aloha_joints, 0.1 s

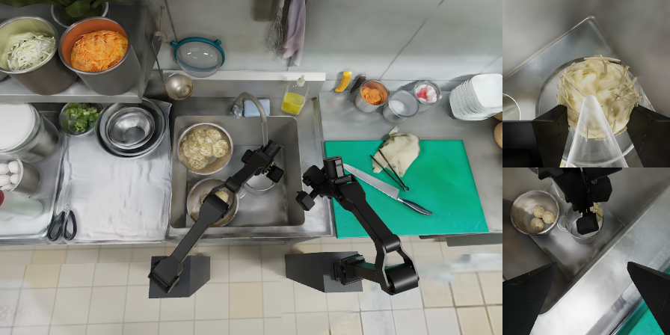R joints 14 86 51 -32 -14 -28, 309 -188 384, 32 33 -89, 71 -70 -1, 86. L joints -39 163 125 -35 0 -5, 445 -52 167, 23 -19 -95, -56 -83 2, 50. Camera 57 77 1403, 30 -6 -95, -2 -100 5
[-0.685, 2.853, 2.188, -0.603, -0.005, -0.086, 0.58, 0.248, 1.492, 0.891, -0.552, -0.248, -0.487, 0.99]

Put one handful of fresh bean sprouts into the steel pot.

[-0.686, 2.977, 2.261, -0.553, -0.007, -0.077, 0.56, 0.248, 1.492, 0.891, -0.552, -0.248, -0.487, 1.00]
